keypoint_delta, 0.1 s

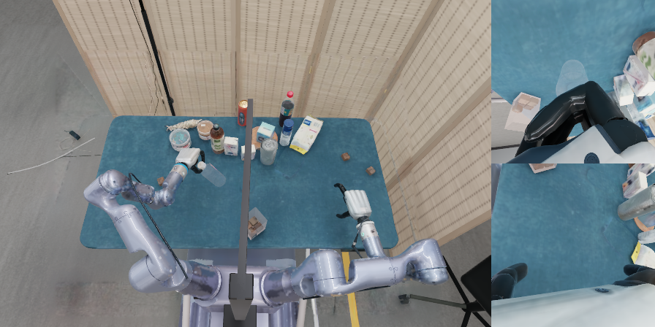R 378 1074 447, -52 79 33, -8 -43 90, 102, tips -16 72 136, -21 161 137, -27 79 86, -39 82 70, -56 79 65. L -165 1111 618, 53 85 -2, 16 -8 98, 31, tips 8 97 112, 28 126 138, 30 80 88, 41 82 68, 57 79 64. Camera 1289, 2 87 50, 100 -2 0

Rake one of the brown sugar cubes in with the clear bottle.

L538493500474514462479509523t500500500i500500500
